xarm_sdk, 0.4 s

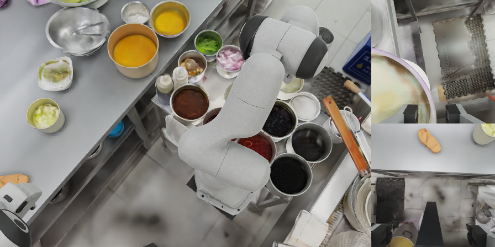R -326 -233 357, 0 1 -100, -4 100 1, 78. L 8 802 7, 0 0 -100, 17 98 0, 26. Camera 31 27 1306, -18 23 -96, 78 62 0
right.set_servo_cartesian([-326.0, -232.8, 357.0, 179.3, 0.2, -177.6])
right.set_gripper_position(850)
left.set_servo_cartesian([8.0, 801.8, 7.3, 179.9, -0.1, 170.0])
left.set_gripper_position(289)

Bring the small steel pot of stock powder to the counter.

left.set_servo_cartesian([7.9, 802.0, 6.6, 179.9, -0.1, 170.0])
left.set_gripper_position(0)
